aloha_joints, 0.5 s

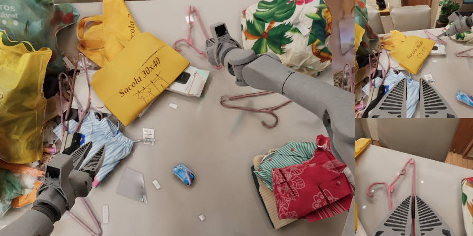R joints 20 -27 -106 -68 99 -16 -21, 716 -41 27, 62 26 -74, 39 -92 0, 5. L joints 126 30 -56 -166 -67 50 8, 301 286 205, 69 -16 -71, -23 -97 0, 32. Camera 175 -27 1056, 24 9 -97, 2 -100 -9
[2.203, 0.517, -0.974, -2.902, -1.162, 0.874, 0.142, 0.27, 0.358, -0.471, -1.849, -1.192, 1.728, -0.280, -0.368, 0.04]

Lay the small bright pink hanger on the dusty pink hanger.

[2.203, 0.517, -0.974, -2.902, -1.162, 0.874, 0.142, 0.28, 0.467, -0.960, -1.847, -1.698, 1.521, -0.386, -0.198, 0.00]
